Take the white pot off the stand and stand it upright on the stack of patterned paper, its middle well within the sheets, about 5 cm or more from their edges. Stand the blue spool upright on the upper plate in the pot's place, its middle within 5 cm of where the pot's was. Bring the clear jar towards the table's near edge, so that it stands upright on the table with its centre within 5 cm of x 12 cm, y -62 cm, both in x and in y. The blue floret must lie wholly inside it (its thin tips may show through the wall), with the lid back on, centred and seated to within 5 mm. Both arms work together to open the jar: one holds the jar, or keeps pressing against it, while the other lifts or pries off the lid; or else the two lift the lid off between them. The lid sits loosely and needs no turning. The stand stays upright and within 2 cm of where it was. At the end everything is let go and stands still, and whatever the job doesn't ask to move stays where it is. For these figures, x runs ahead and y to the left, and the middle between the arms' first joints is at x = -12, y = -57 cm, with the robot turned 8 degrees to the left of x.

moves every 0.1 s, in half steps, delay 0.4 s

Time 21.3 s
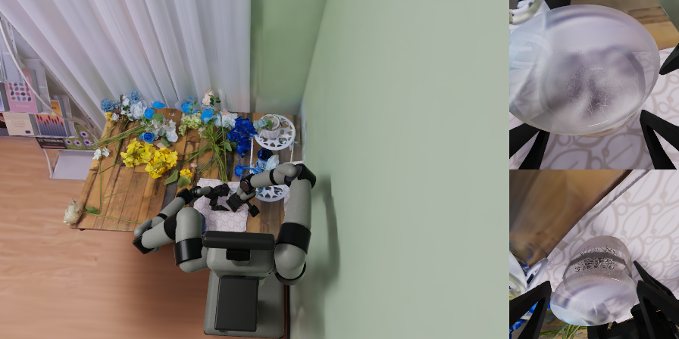C562 R485821375488598513426500433088e539703350 L471832378577562487485498401089e400758311

R531450498498500489490e517460487 L497474549494458515500
R559426508500502480490e521436478 L513482561495458514500
R580418516500504476490 L524486566497460510500
R589416513500502473490 L530492564496460509500
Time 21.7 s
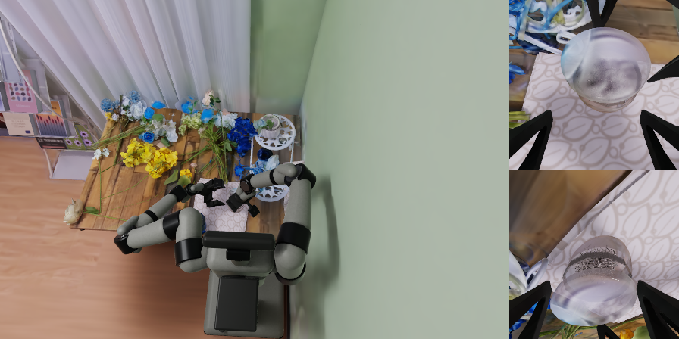C562 R486820373489599511426499433088e540700349 L465820383572569505513494401089e393748310

R589416510498500472490 L532494562495458511500
R590418508499500470490 L532490565496458512500
R590418508499500470490 L529490565497460510500
R591420507498500469490 L532492562496460509500
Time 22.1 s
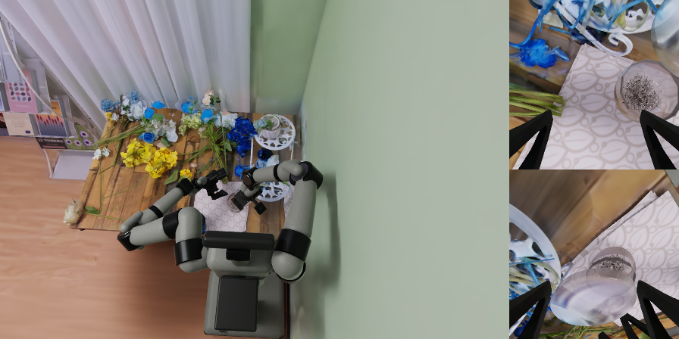C562 R501803372507599507427510433088e542688344 L468819397558578524546493411089e398753315

R590420506498502472490 L532494562495458511500
R574432507499502477490 L533492563495460511500
R564442507500502480490 L531486567496460509500
R534470505500500490490 L520486541499476504500
